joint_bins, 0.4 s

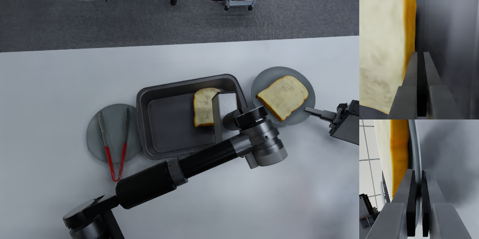R joints 111 -91 -47 -78 51 100 -2, 535 -336 69, 48 78 -40, -20 -34 -92, 3. L joints -120 -114 153 -69 -6 99 20, 493 -43 39, 20 1 -98, -98 -7 -20, 0. Camera 333 76 627, 30 0 -95, 0 -100 0

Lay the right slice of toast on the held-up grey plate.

128 128 128 128 128 128 128 0 124 132 144 107 149 136 117 0
